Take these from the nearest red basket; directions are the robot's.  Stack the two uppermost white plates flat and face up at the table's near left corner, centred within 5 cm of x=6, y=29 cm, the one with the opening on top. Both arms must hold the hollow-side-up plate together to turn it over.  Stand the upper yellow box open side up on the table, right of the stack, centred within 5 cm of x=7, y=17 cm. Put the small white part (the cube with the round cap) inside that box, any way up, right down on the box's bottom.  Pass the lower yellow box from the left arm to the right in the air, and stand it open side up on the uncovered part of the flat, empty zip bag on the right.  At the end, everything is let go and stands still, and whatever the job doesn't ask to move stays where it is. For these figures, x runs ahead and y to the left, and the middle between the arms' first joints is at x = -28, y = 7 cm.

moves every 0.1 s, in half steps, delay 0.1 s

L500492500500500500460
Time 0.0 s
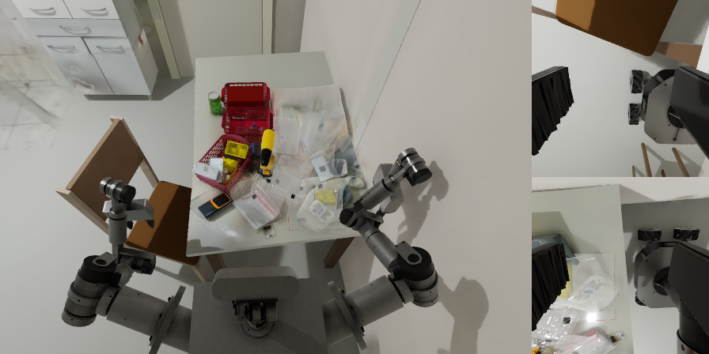C559 R601757375499600495504495400072e573740357 L380781366501600500600499507072e378763326

R504500500 L504482502502500500460
R504500500 L504488504502500500476
L504496504502500500487
L504498504502500500495
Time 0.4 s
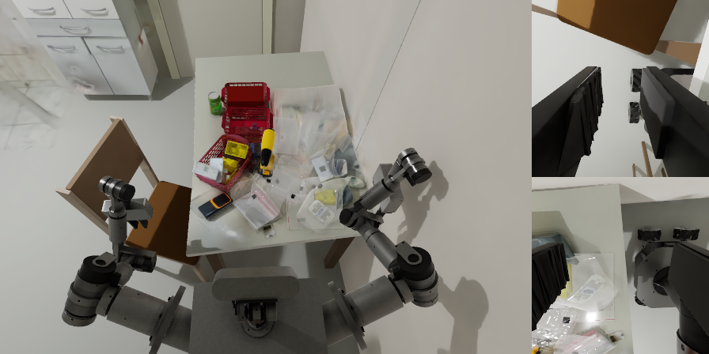C559 R601757375499600495504495400072e572740357 L380779365501600499600499507025e378762328

L504498504
L504498502
L504498502
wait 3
L504502506500500496500e500500500
L515510521502502490500e500500500
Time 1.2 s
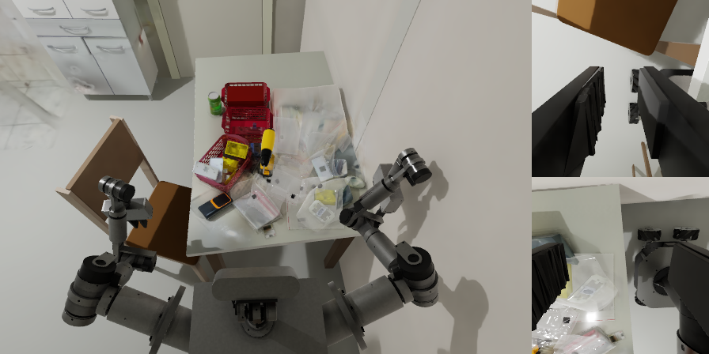C559 R602757375499600495504495400072e572740357 L381779366502600500600498507024e378762328

L528518539505502482500e500500500
L542522556505502474500e500500502
L553524568508502466500e498500502
L565524579510498458500e500500502
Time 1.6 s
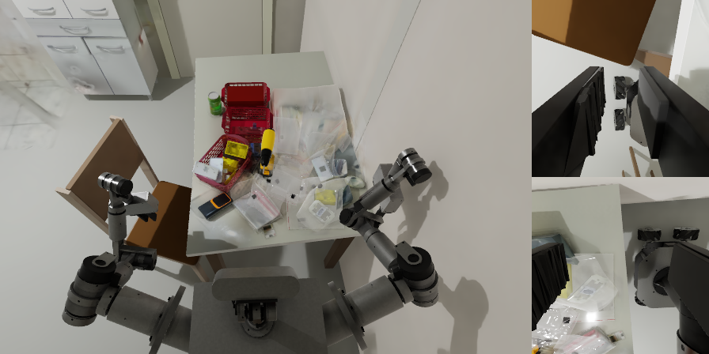C559 R602757375499600495504495400072e572740357 L390784379522597505597478505024e379762328

L568520585510494452500e500500502
L570512591510490448500e500500504
L568500595512486446500e500500504
L560490597512482446500e500500502
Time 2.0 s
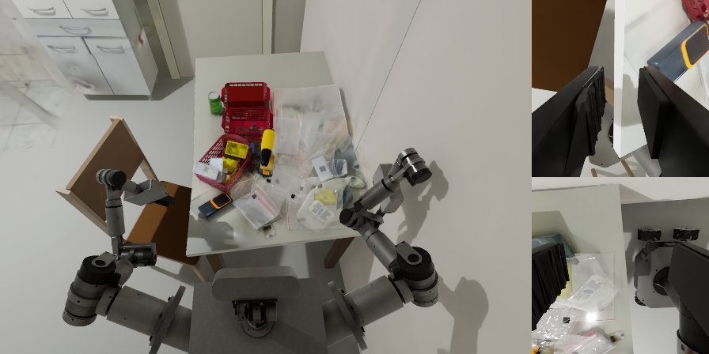C559 R602757375499600495504495400072e572740357 L406786400557581517581441508024e378762328

L546484592510478446500e500500502
L532480586508476450500e502500502
L519478579506474458500e502500502
L507480564506478466500e502500500
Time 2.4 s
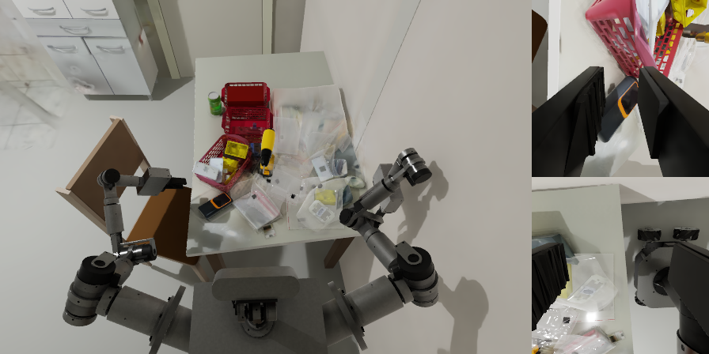C559 R602757375499600495504495400072e572740357 L414782419577553535551415515024e379762329

L502486548503484474500e502500500
L501492528501490484500e500500500
L500496508502496494500e500502498
hold
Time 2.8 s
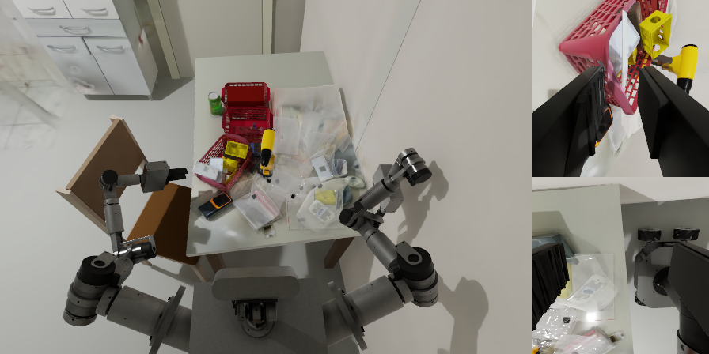C559 R602757375499600495504495400072e572740357 L414779426580542543538409517024e379762329

hold
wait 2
L514504507e506498504
L537510516e520498509
L541510514e524498509
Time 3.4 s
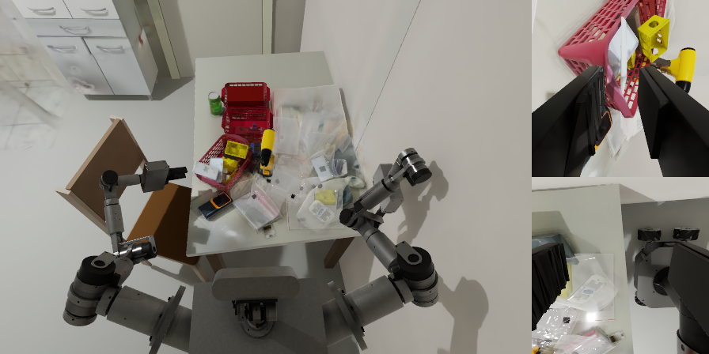C559 R602757375499600495504495400072e572740357 L415780428580542544538409517024e379762329

L522504507e512498507
L504500502
hold
hold
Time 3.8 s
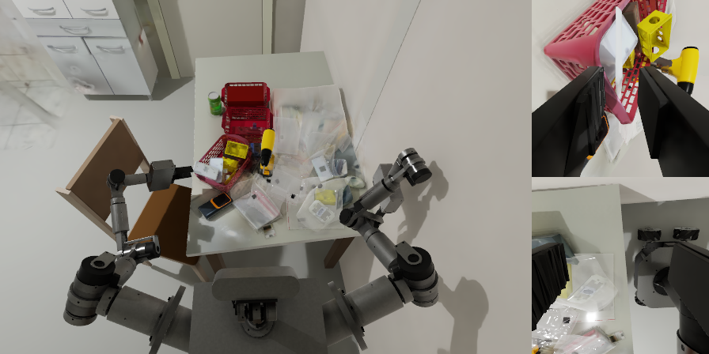C559 R602757375499600495504495400072e572740357 L419781429580542543538409517024e382762330

hold
L508504504e504498504
L523510515e512496511
L527510515e514494511
L514504507e506496506
hold
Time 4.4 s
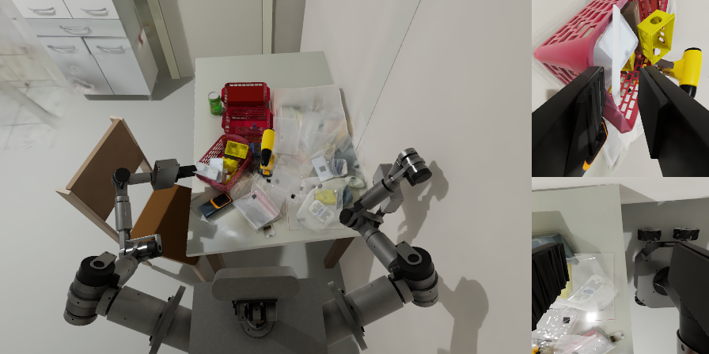C559 R602757375499600495504495400072e572740357 L423782431580542543538409517024e384762331

hold
hold
hold
L500500500500500500483
L500500500500500500483
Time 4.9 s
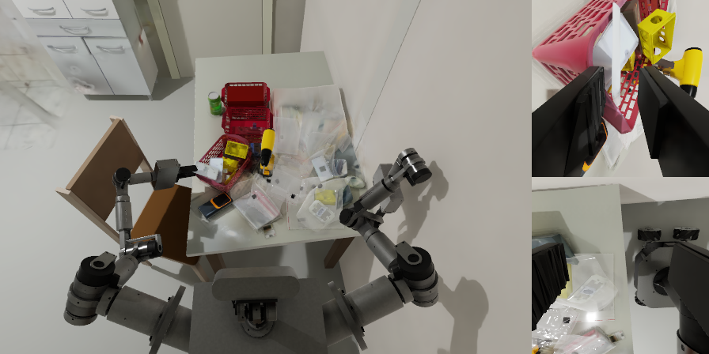C559 R602757375499600495504495400072e572740357 L423782431580542543538409517009e384761331

hold
hold
hold
hold
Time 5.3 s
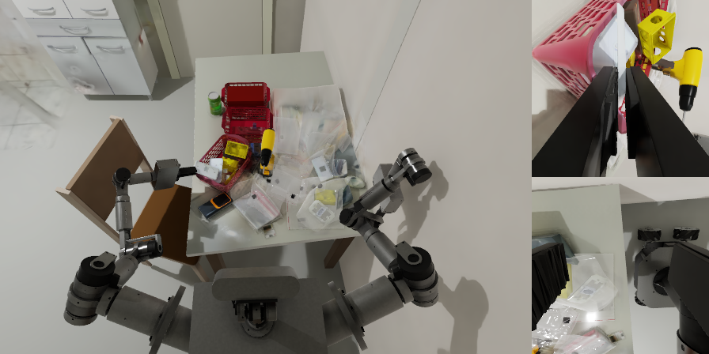C559 R602757375499600495504495400072e572740357 L423782431580542543538409517005e384762331

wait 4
L500484496e498500500
L499446484500502496500e492500496
L500410466500504492500e484502493
L502398452502504492500e482504489
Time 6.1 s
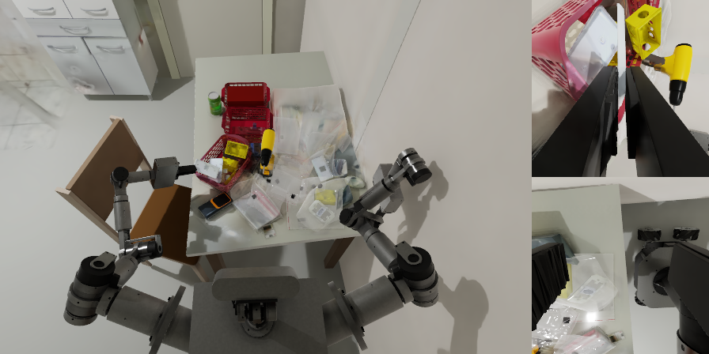C559 R602757375499600495504495400072e572740357 L424771428582539542535408517005e383762331

L504412448502506494500e484504489
L504446462500506498500e488502493
L501480486e494500498
hold
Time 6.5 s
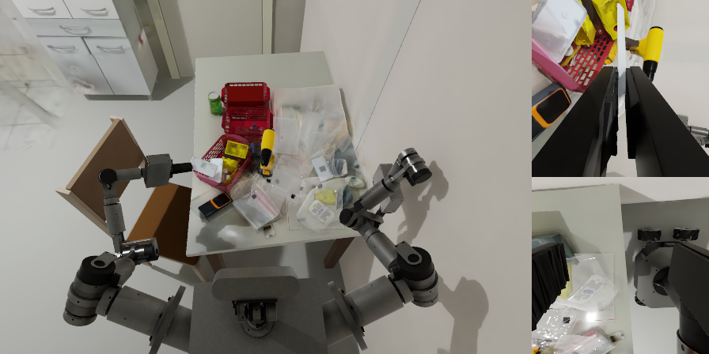C559 R602757375499600495504495400072e572740357 L425758420584536539533407515005e380762329

hold
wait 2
L502508494e500506492
L505530476502504496500e497516474
L508558452502510492500e494526452
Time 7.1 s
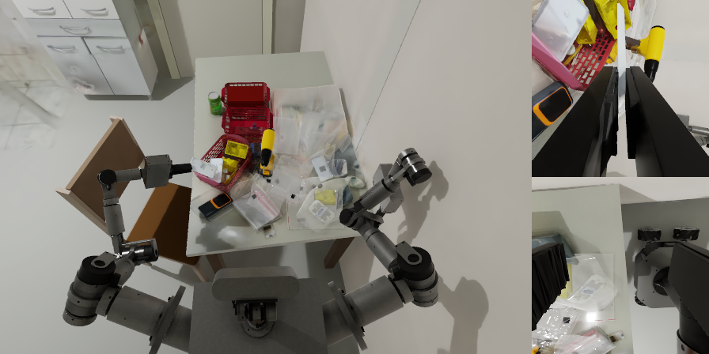C559 R602757375499600495504495400072e572740357 L425760418585535539533406513005e379764325

L507580428501512488500e491532432
L504592410501512484500e488536411
L499596398501510482500e489534395
L493592388503504480500e489530381
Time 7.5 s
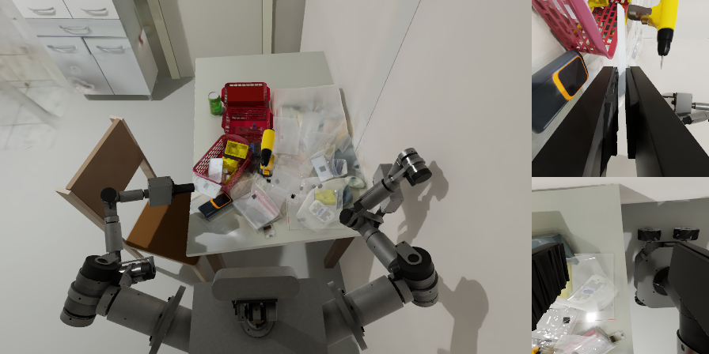C559 R602757375499600495504495400072e572740357 L427779399592525531523403508005e378770308

L483584385505496478500e492522372
L473576385505488478500e494512368
L467566390505482480500e498500372
L460554398503480484500e499492382
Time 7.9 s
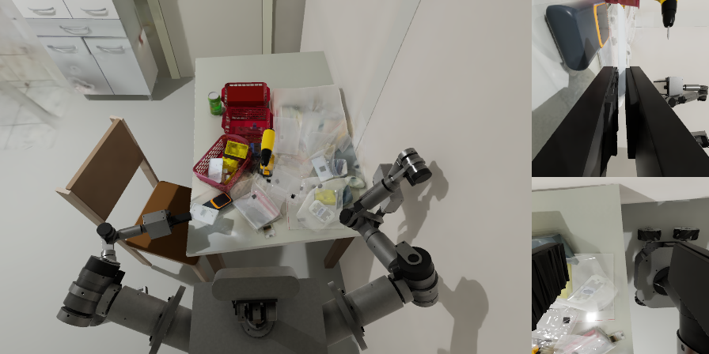C559 R602757375499600495504495400072e572740357 L422794375592507539507400502005e376773282

L458544412503478488500e503486396
L461534428502478494500e504482414
L468526447500482496500e503484436
L481514469502490498500e502490464
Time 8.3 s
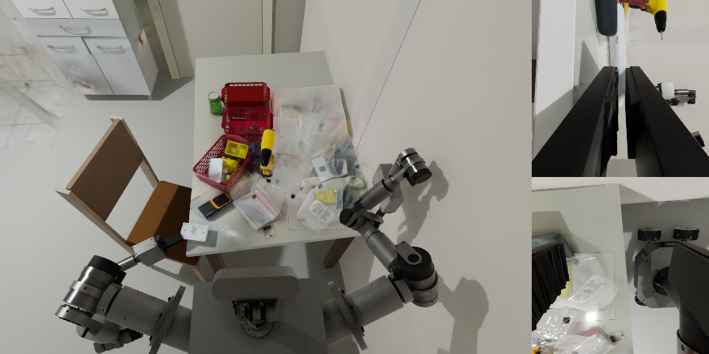C559 R602757375499600495504495400072e572740357 L413801360585500552500400500005e377771265

L492506490e501496486
hold
hold
hold
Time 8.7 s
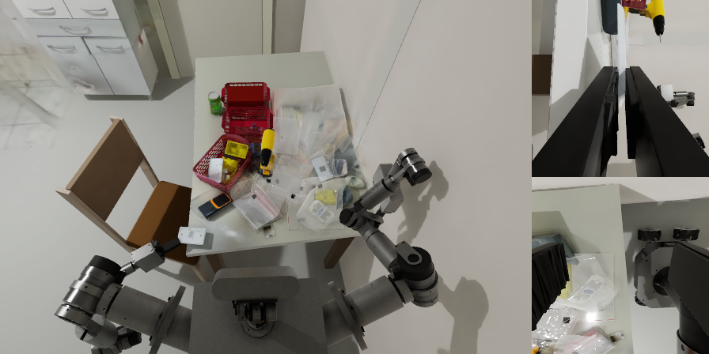C559 R602757375499600495504495400072e572740357 L413802358584500554500400500005e376770262

hold
L502514500e498500504
L504540500e493502514
L506542498e493504518
L504520500e498502508
hold
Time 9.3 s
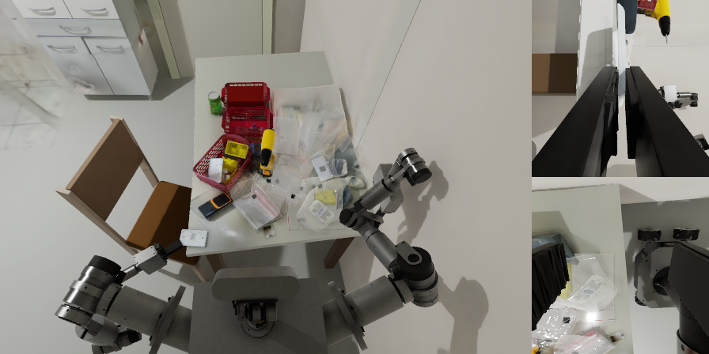C559 R602757375499600495504495400072e572740357 L413809358584500554500400500005e376770264

hold
hold
hold
L500500500500500500540
L500500500500500500540
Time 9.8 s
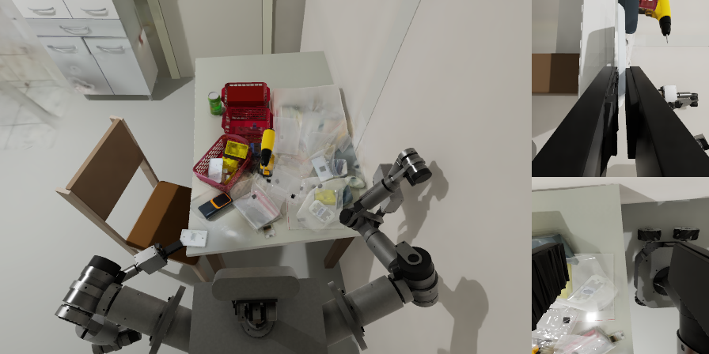C559 R602757375499600495504495400072e572740357 L413809358584500554500400500030e376770264

L500500500500500500540
L500498500500500500527
L500500500500500500507
hold
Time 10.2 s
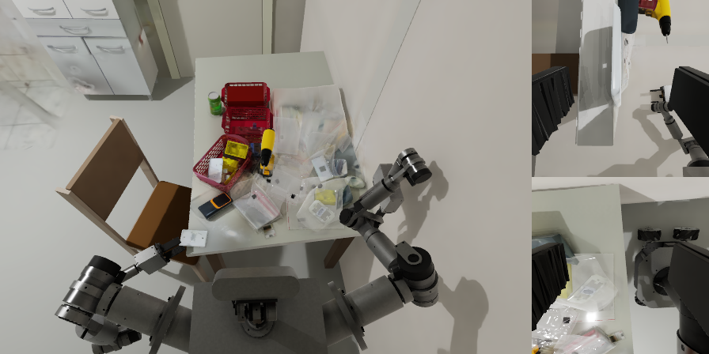C559 R602757375499600495504495400072e572740357 L414809358584500554500400500072e375770265

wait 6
L498496504498508504500e485500513
L491488514493530514500e448496550
L477482523489550526500e412488590
L453484528484552537500e399474608
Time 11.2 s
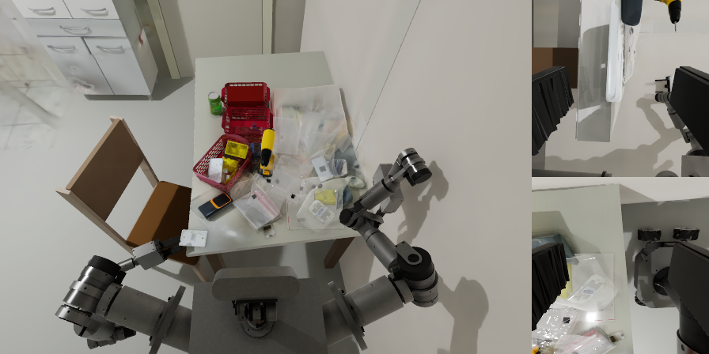C559 R602757375499600495504495400072e572740357 L412807360593511535510401505072e366768273

L437488527482542543500e412464596
L449492520489524532500e443470564
L479494511497508512500e479486523
hold
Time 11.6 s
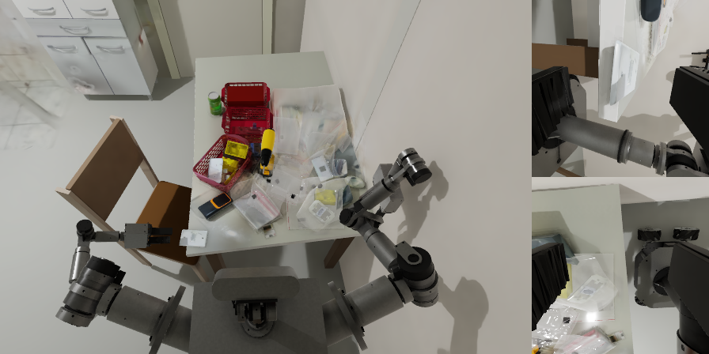C559 R602757375499600495504495400072e572740357 L402805365593533514532406509072e353764288

hold
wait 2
L504502502498502502500e500500506
L518506509495508512500e503500522
L535510522497516522500e506500544
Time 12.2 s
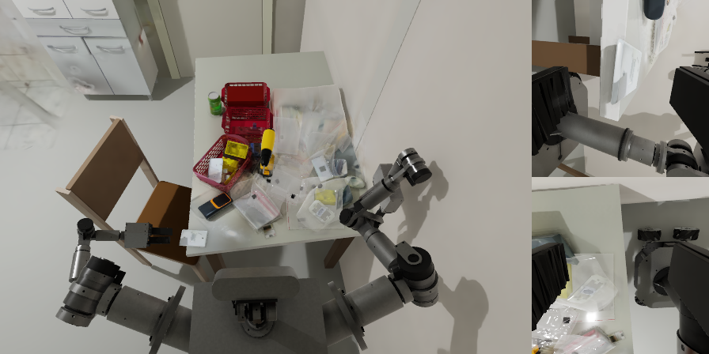C559 R602757375499600495504495400072e572740357 L403806365593536511535407510072e353763291

L546512536499522532500e509496566
L548510552500522544500e514492583
L547498572506518550500e518484593
L544482592516514555500e522476601
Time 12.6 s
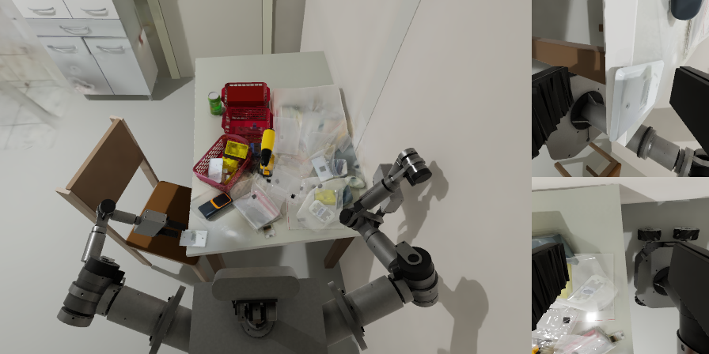C559 R602757375499600495504495400072e572740357 L414808376576565497565424505072e356761307

L539462608525508557500e525468603
L539438622534502556500e530460601
L540412626542496548500e532454598
L547390622550492540500e530452585
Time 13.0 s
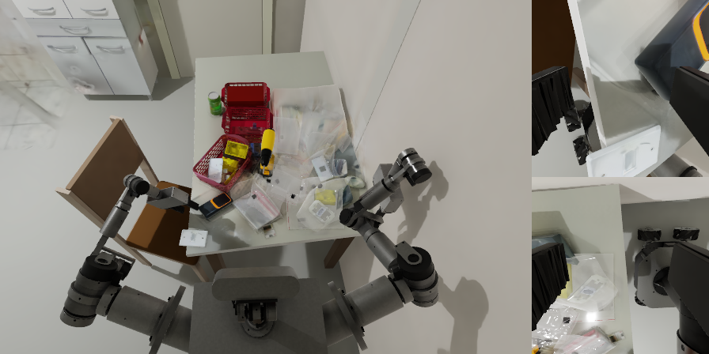C559 R602757375499600495504495400072e572740357 L421796401543589515590458491072e362754328

L549378608551490530500e529450575
L552376590549492520500e527452565
L547388568543494514500e522458551
L536414544532496509500e516466537
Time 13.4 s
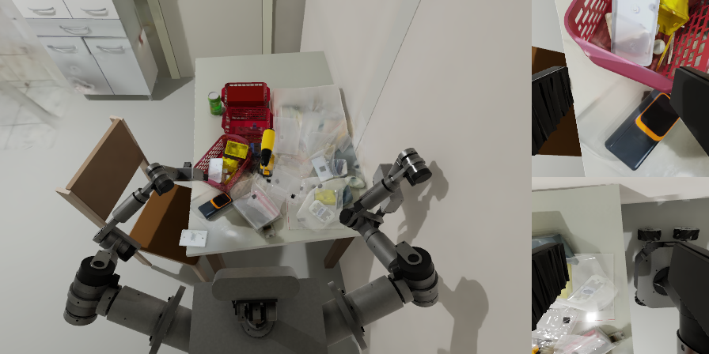C559 R602757375499600495504495400072e572740357 L430774420526585546597478487072e367745341

L523448523518498505500e511480521
L510480508506500500500e504494506
L502496502
hold
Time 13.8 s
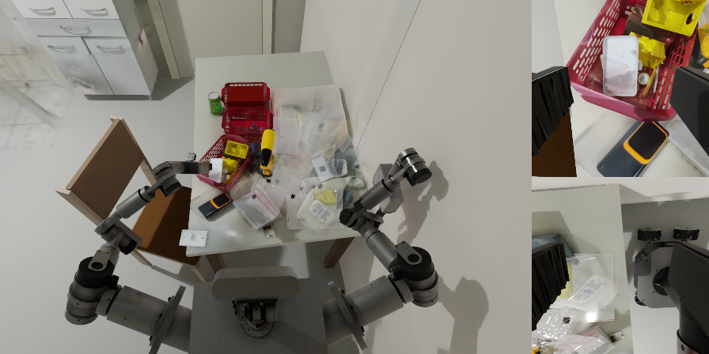C559 R602757375499600495504495400072e572740357 L434764425522580556597482486072e369741346

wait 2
L506510510e506502500
L518536535e518506503
L525568557498500498500e530508505
L529590567e538510504
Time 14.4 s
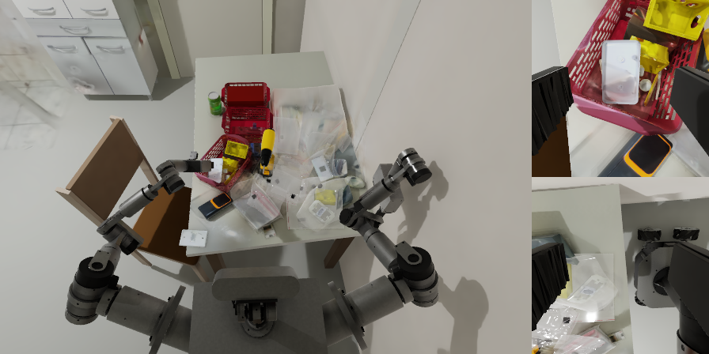C559 R602757375499600495504495400072e572740357 L436770431523579557597482487072e371742346

L523596565e540510504
L514584553502498502500e536508504
L507554530e522504501
L502522508e510500502
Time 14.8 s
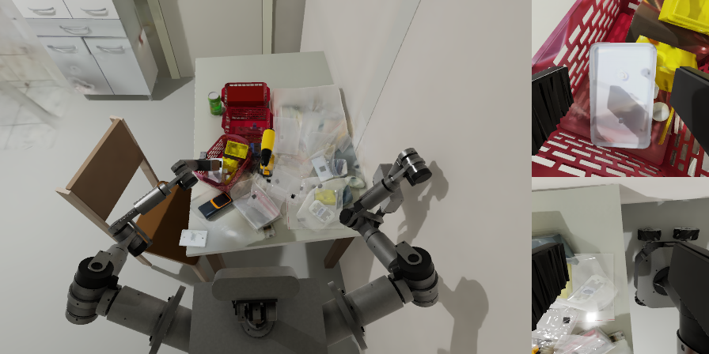C559 R602757375499600495504495400072e572740357 L440789444522579557598482487072e378744347

hold
hold
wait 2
L506510504496504498500e504496504
L514528511490510494500e508492508
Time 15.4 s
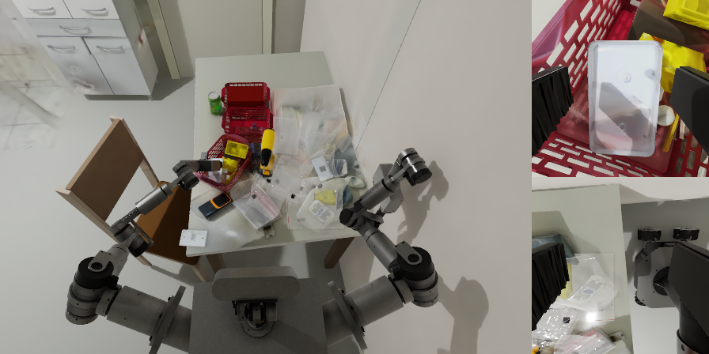C559 R602757375499600495504495400072e572740357 L441790444523579556597482487072e379744347

L513526513492510492500e508492508
L506510506496504494500e502498502
hold
hold
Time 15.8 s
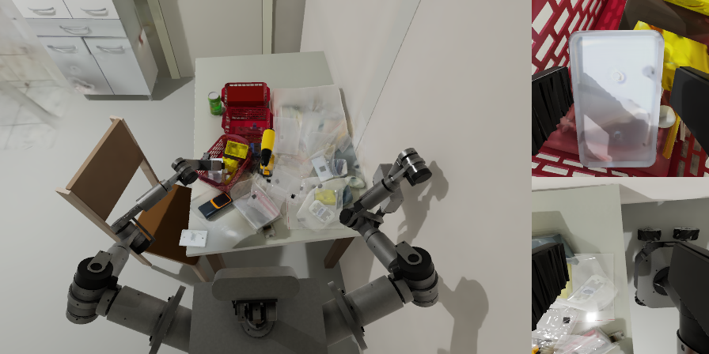C559 R602757375499600495504495400072e572740357 L443794445529581552596477482072e380743348

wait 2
L496500502e498500500
L490500506e494498500
L488500505e494498500
L494500502e498500500
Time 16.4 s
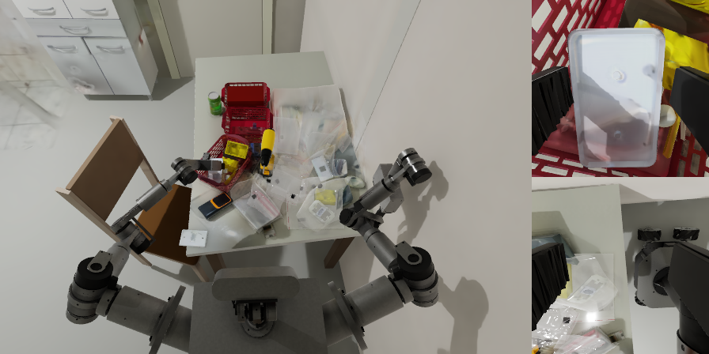C559 R602757375499600495504495400072e572740357 L443794446530581551595476482072e380743348

hold
hold
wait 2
L502502502
L504504502
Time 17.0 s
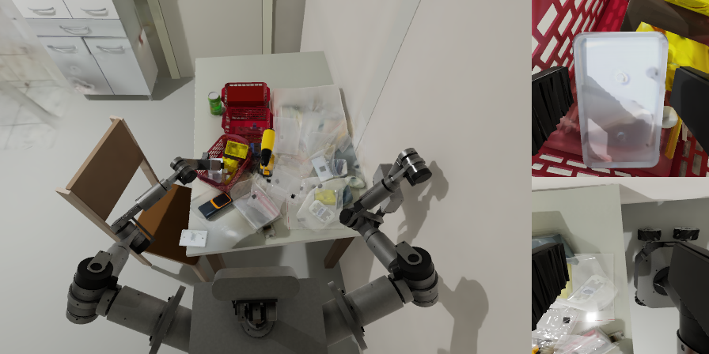C559 R602757375499600495504495400072e572740357 L442794446530581551595476482072e380743348

L504504502
L502504502
L502504502
L502502502
